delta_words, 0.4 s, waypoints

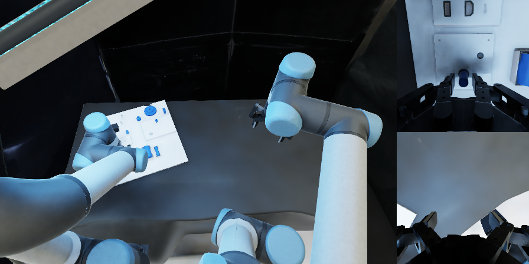R 226 668 434, -1 100 1, 80 1 -61, 85. L -340 926 459, -1 100 1, 94 1 35, 30. Camera 982, 0 84 55, 100 0 0

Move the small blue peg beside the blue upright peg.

R right 0 L right 4 up 42 away 8 tipaway 0 open 1
